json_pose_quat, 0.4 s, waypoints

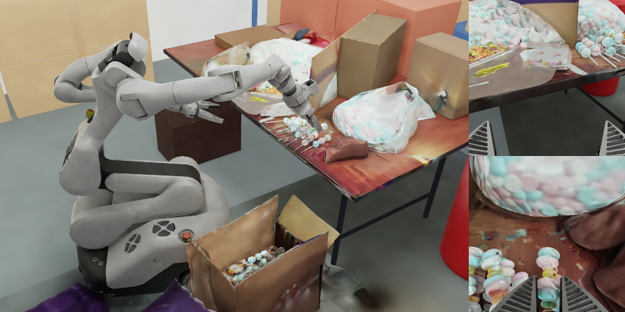R 715 -18 691, 56 15 -82, 33 -94 6, 25. L 341 267 625, 93 2 -35, 1 -100 -2, 119. Camera 165 -1605 1674, 11 82 -56, 99 -13 0
{"right": {"position": [0.715, -0.018, 0.691], "rotation": [0.025, -0.938, -0.170, -0.302], "gripper": 0.025}, "left": {"position": [0.341, 0.267, 0.625], "rotation": [0.011, -0.823, 0.001, -0.568], "gripper": 0.119}}

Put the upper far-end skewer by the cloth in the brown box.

{"right": {"position": [0.710, -0.021, 0.712], "rotation": [0.026, -0.938, -0.169, -0.303], "gripper": 0.024}}
